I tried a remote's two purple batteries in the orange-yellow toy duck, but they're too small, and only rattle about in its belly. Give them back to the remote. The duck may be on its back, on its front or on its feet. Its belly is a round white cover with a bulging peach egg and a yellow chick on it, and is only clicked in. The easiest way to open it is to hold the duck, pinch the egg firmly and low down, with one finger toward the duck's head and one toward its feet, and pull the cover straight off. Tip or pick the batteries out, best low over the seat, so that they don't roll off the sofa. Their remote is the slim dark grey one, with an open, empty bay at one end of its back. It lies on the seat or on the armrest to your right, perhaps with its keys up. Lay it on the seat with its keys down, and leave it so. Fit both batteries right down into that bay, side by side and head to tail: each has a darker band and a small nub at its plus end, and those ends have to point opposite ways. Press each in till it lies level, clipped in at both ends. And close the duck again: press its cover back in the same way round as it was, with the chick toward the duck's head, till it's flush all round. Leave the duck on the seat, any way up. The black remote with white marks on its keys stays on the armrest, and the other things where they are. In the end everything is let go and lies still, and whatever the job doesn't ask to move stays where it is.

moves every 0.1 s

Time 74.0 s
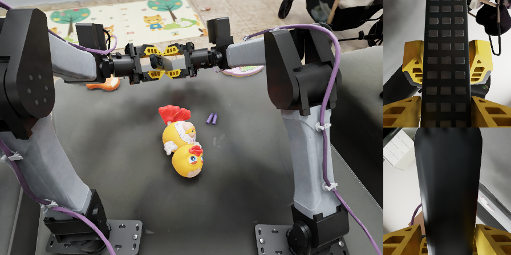C555 R482609387403524504514570430045 L483599378586524544486427567039

R501499500500500500460
R501499501501500501462
R501499500501500501462
R501499500501500501462
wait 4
L500500499500500500521
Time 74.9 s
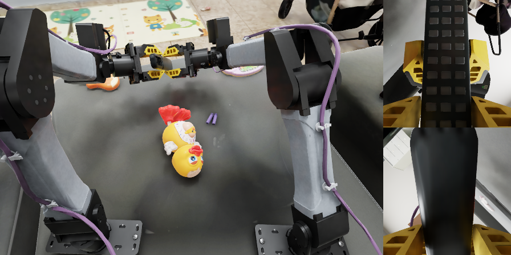C555 R482609387403524504514570430040 L483598378586524544486427567039

L500500499500500500521
L500500499500500500519
hold
hold
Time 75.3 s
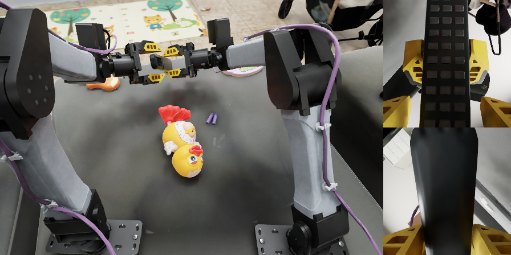C555 R482609387403523505514571431040 L483598378586524544486427567058

hold
L491498495
L482496491
L476494486
L471490483
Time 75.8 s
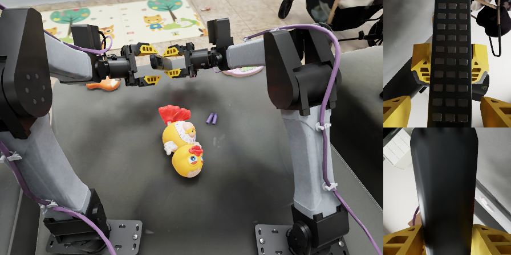C555 R482609387403523505514571431040 L479600377586525545486428568058

R513503493499503494490 L480487485
R526507487498506488490 L491488488
R530507484498507485490 L498490491
R537495485502508483490 L499491493
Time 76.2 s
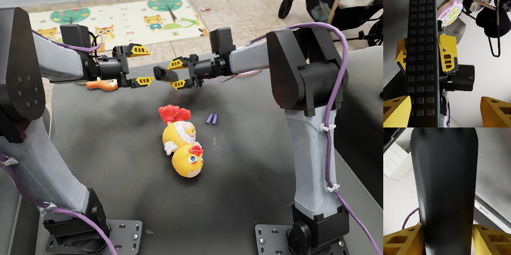C555 R487617381406533506518564425040 L476599375586525544486428568058

R540486487505507482490 L499490494
R537486487505506483490 L499490495
R538493484504506481490 L499490496
R540501480502506478490 L498493498
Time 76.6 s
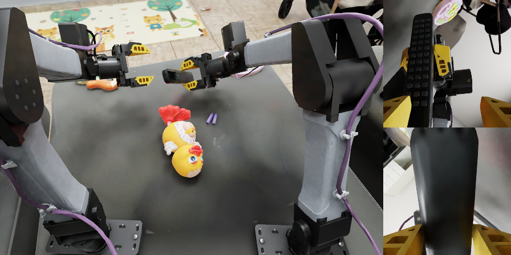C555 R499616378413547513523563425040 L476597374587524544487427567058

R536502480500505480490 L498497499
R539501480500504479490
R542500479500504478490
R538499480500503480490
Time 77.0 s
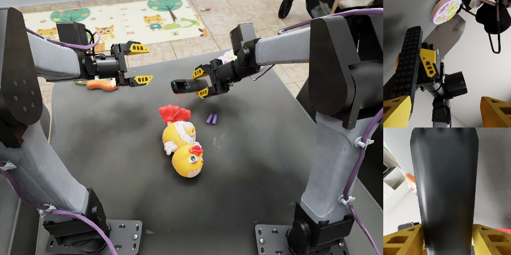C555 R509619373423562516530556423040 L475596373587524544487427567058

R541499478499503479490
R543501476499503477490
R538500477498502479490
R541501476498502478490
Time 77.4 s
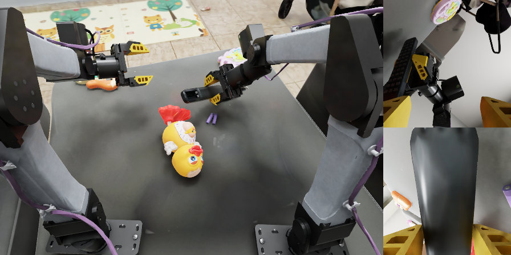C555 R520621368436575517536549421040 L475596373587524544487427567058

R544501475497501476490
R540501476497501479490
R543501474496500478490
R545502472495500476490
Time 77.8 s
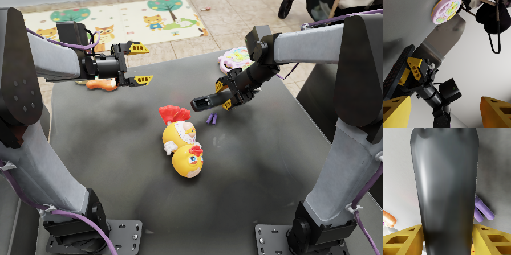C555 R530623364451585517542541419040 L475596373587524544487427567058

R540501474495499478490
R543501472495499477490
R547501470494499476490
R543500472494499478490
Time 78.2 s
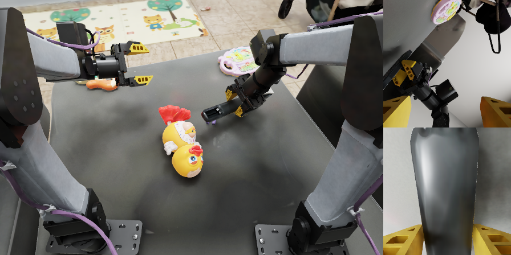C555 R539626360465592514547531418040 L475596373587524544487427567058

R545499471493498477490
R547500470492498475490
R543498470492497478490
R545500469491497477490
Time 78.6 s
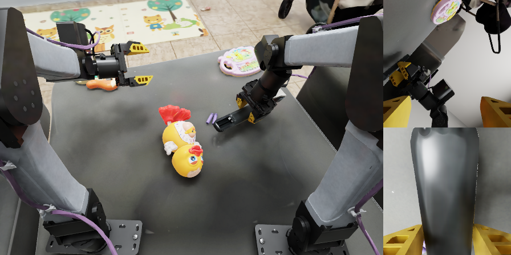C555 R550629355483598509552517416040 L475596373587524544487427567058

R544500470492497478490
R537498473492497481490
R531500476493497484490
R525502480494497486490
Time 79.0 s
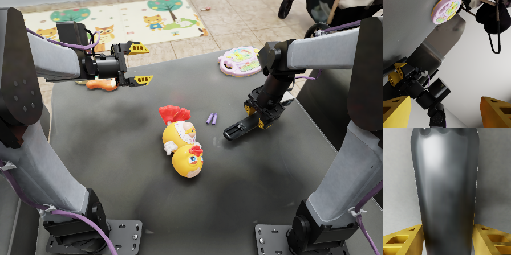C555 R558631351496600505554507416040 L475596373587524544487427567058

R520506481495497489490
R516507485496498491490
R513505491498498493490
R512504494499498494490
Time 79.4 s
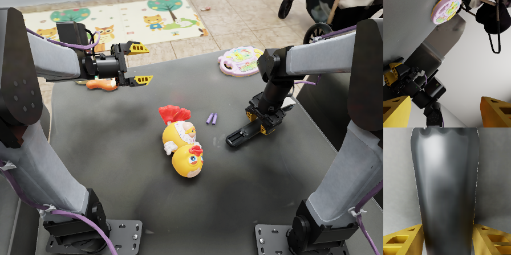C555 R559634349499600503555504416040 L475596373587524544487427567058

R511505494498498494490
R511506493497498494490
R511508492497498494490
R511510491496498494490
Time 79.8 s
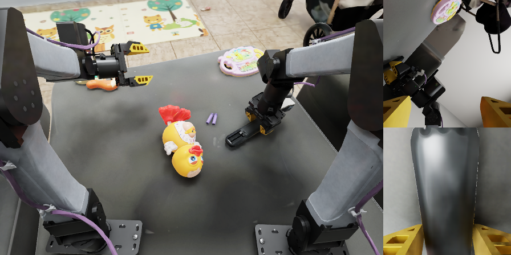C555 R559635350499600506555506417040 L475596373587524544487427567058

R511511490495498494490
R511509489494498494490
R511509487494498494490
R511508487494498494490
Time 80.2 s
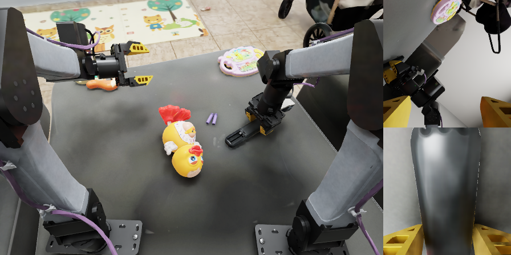C555 R559636350499600507555506417040 L475596373587524544487427567058

R511508487493498494490
R511508486493498494490
R510508486493498494490
R510508488494498494490
R510507488494498494490
R510507489494499495490
R510507489494499495490
R510507489494499495490
R509507489494499495490
R510507489494499495490
R510507489494499495490
R510507489494499495490
R509507489494499495490
R510507489494499495490
R510507489494499495490
R510507489494499495490
R510507489494499495490
R509507489494499495490
R509507489494499495490
R510507489494499495522
R510507489494499495522
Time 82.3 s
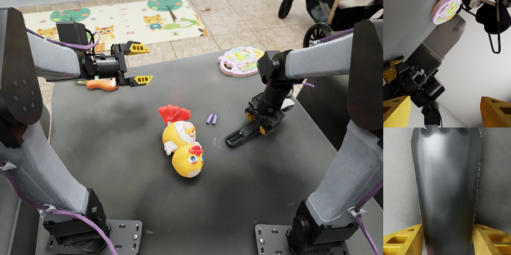C555 R560636350499600507555506417040 L475596373587524544487427567058

R509507489494499495520
R506504489495500496500
R506504489495500497500
R506504489495500497500
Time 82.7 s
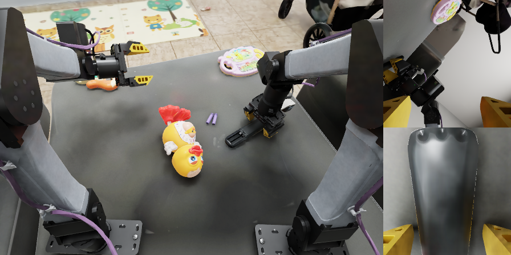C555 R561637350501600506556504418059 L475596373587524544487427567058

R505489489495500497500
R504474489495501497500
R502460490496501498500
R499445496
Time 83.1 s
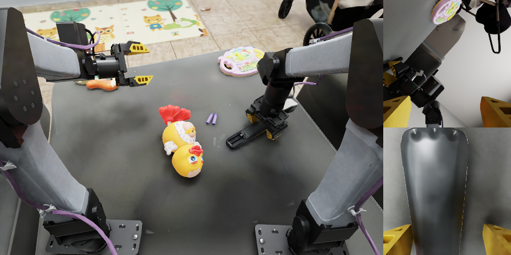C555 R562635347505600499557497418059 L475596373587524544487427567058

R498450500
R497459500503501501500
R482470502502497502492
R467475506502492502492
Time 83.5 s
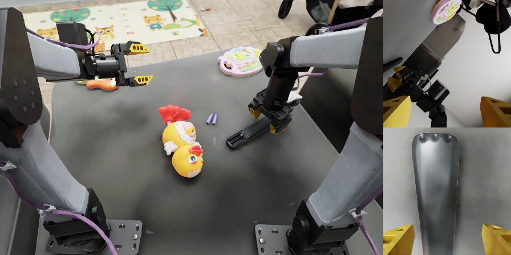C555 R562629346505600498557495418058 L475596373587524544487427567058

R457475512503490503494
R450479513501488504489
R450484510499488504489
R452486508498489504493
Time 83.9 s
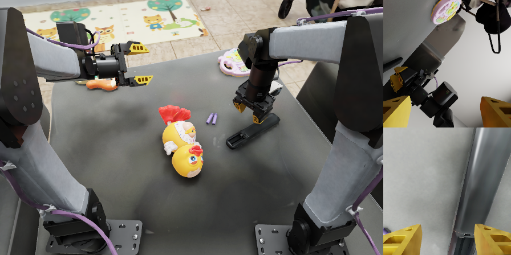C555 R550625352505600501567497426044 L475596373587524544487427567058

R450485506498488505489
R448484507498488505489
R449484506497488505494
R462486502497492505500
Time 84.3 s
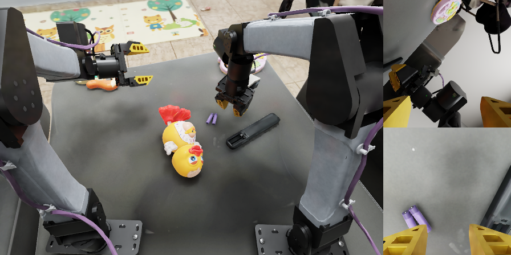C555 R535624356504600501578497437034 L475596373587524544487427567058

R468487499497493505492
R472488497497494505492
R470489499497493505495
R469489499498493505500
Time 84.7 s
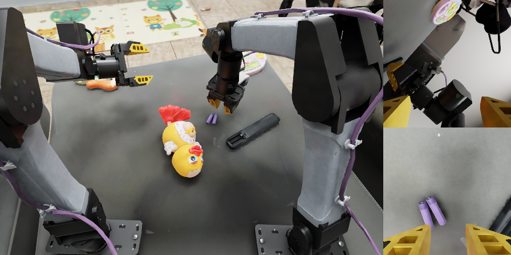C555 R529625358504600499581496442027 L475596373587524544487427567058

R473489498498494505500
R480491497498496504500
R484493496499498504500
R486496496499499504500
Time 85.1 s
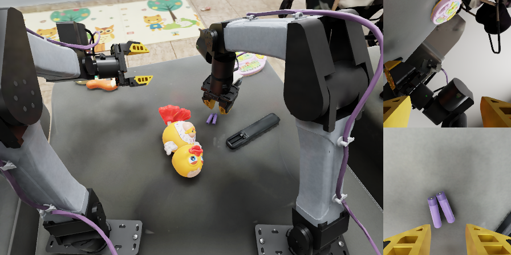C555 R526626358504600498583496445027 L475596373587524544487427567058

R486497496499499505500
R486500496499499505500
R485501497499499505500
R486499497500499505500
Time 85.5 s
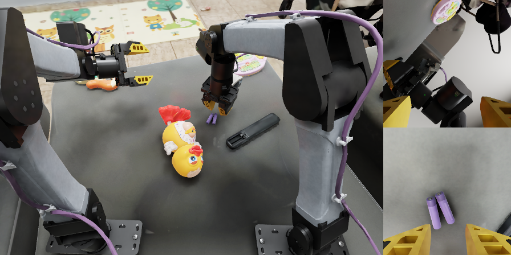C555 R526627358504600497583495445027 L475596373587524544487427567058

R486497498500499505500
R486495498500499505500
R485494498500499505500
R485494498501499505500
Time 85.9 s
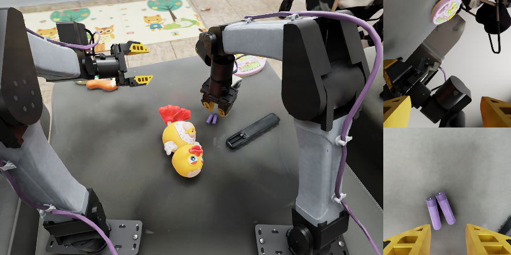C555 R525628357503600497583495445027 L475596373587524544487427567058

R487494499501499504500
R491494501501500503500
R496494502
R498494503
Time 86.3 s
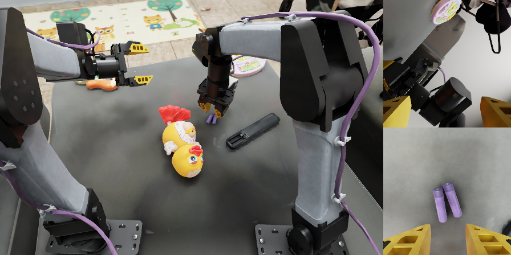C555 R522628356500600496585497447027 L475596373587524544487427567058

R499494504
R500494504
R500495503
R501497501
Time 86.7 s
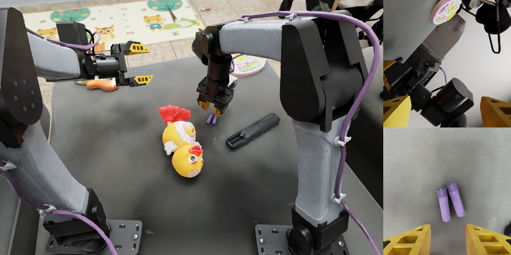C555 R522627357500600497585498447027 L475596373587524544487427567058

R501498500
R501498500
R501498500
R501498500
R501498500
R501498500
R501498500
R501498500
R501498500
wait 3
R497507499500495500500
R492514500500491500500
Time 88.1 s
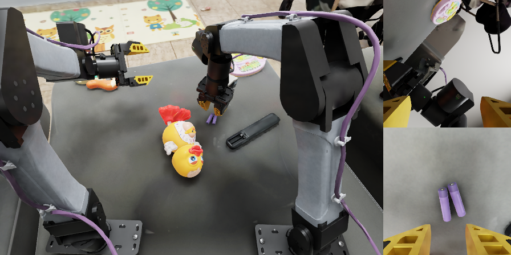C555 R522627357500600497584499446027 L475596373587524544487427567058

R491518500500490500500
R489521500500490500500
R491523499500492500500
R494525499499493499500
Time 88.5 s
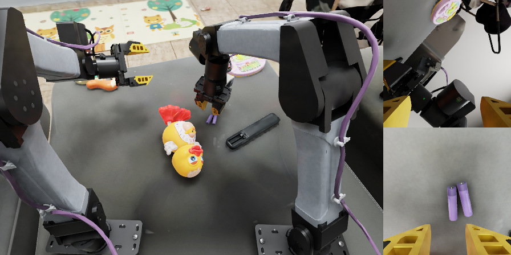C555 R519627358498600499587501451027 L475596373587524544487427567058

R497527497498495499500
R499528496497495498500
R499530495497496498500
R499530495496496498500
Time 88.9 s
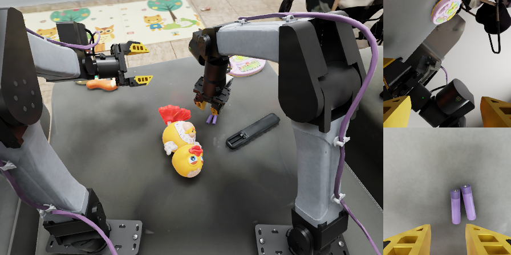C555 R519628359498600500588502452027 L475596373587524544487427567058

R499531495496496498500
R499531494496496498500
R500531494497496498500
R500531494497496498500
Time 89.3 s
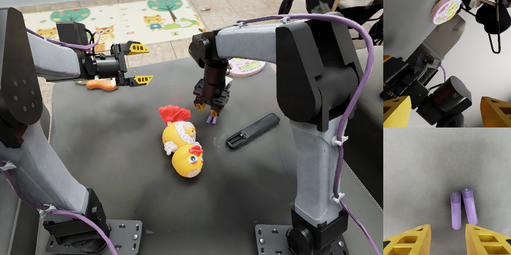C555 R519630359498600500588502452027 L475596373587524544487427567058

R500531495497496498500
R499531495497496498500
R499532495496496498500
R500533494496496498500
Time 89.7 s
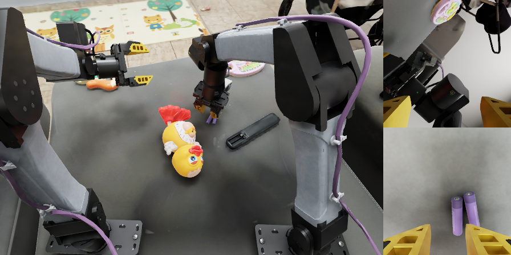C555 R519632359498600500588502452027 L475596373587524544487427567058

R500530494496496498500
R500527493497496498500
R500524494497496498500
R500524493497497498500
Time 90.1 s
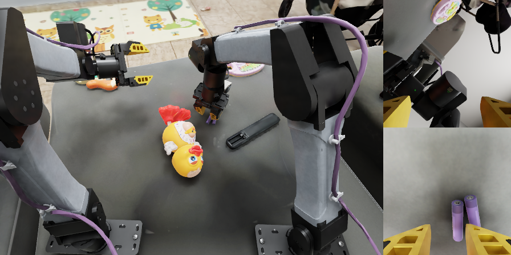C555 R519634359498600500588502452027 L475596373587524544487427567058

R500523494497496498500
R500523493497496498500
R500520494497497498500
R500513496498498498500
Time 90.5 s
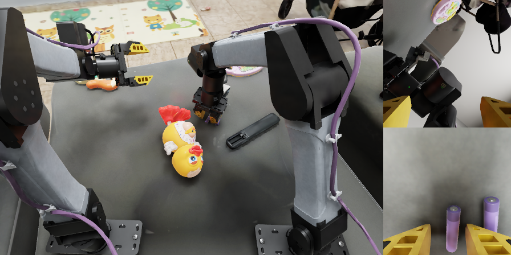C555 R519637358499600499589500454027 L475596373587524544487427567058

R500508498
R500508497
R500508498
R500508497
R500508497
R500508497
R500508497
R500508497
R500508497
R500508497
R500504497
R500500497
R500500498498499500495
R500500498498499500495
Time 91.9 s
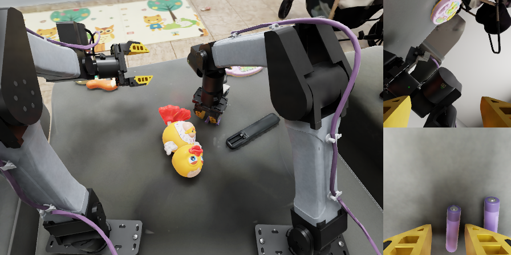C555 R519637358499600499589500455025 L475596373587524544487427567058

R500500498498500500492
R500500498498500500492
R500500498498500500492
R500500498498500500492
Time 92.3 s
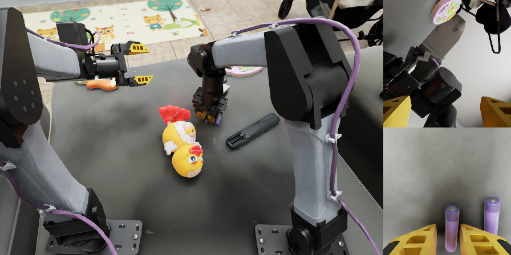C555 R519637358499600499589500455015 L475596373587524544487427567059

R500500498498500500493
R500500498498500500495
R500500498499500500495
R500500497499500500495
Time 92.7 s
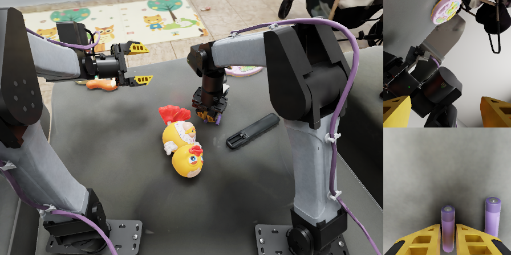C555 R519637358499600498589500455010 L475596373587524544487427567059

R500500498499500500495
R501489498499500500506
R500478498
R501467498
